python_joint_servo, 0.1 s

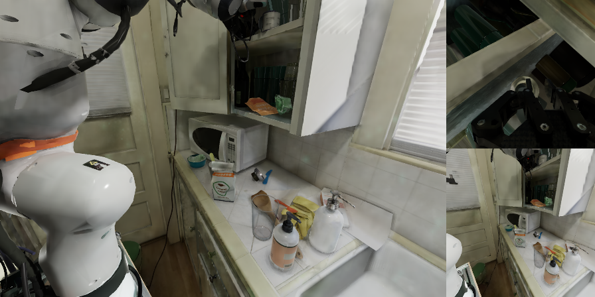R joints 30 8 -18 -81 31 154 18, 765 204 705, 83 40 -38, -3 72 69, 28. Camera 16 -365 511, 66 66 -37, 71 -71 0
arm.servo_j([0.532, 0.136, -0.319, -1.412, 0.535, 2.684, 0.307])
arm.gripper.move(0.028)

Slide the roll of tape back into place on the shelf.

arm.servo_j([0.521, 0.174, -0.321, -1.355, 0.546, 2.665, 0.305])
